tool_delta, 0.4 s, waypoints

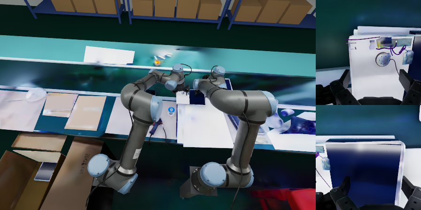R 385 1042 823, -22 98 1, 97 22 -7, 88. L 222 1042 834, 22 98 -2, 97 -22 -6, 87. Camera 1079, 2 82 57, 100 -2 0

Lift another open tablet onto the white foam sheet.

R480518494501501503500 L484521501499500503501
